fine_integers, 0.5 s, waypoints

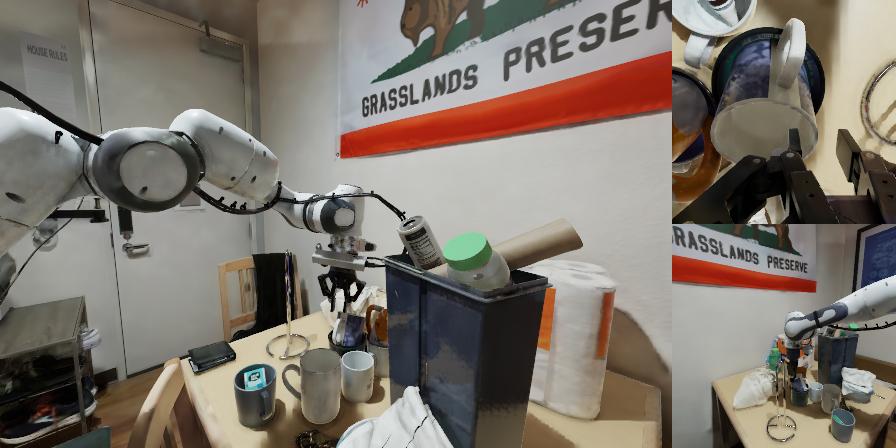R 717 101 152, -8 5 -100, -55 83 9, 33. Camera 248 -463 481, 63 77 -12, 78 -63 0
71727,10142,15193,8886,-29412,-1079,3258

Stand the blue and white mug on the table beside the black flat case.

71038,9701,13200,8931,-29537,-1026,3166
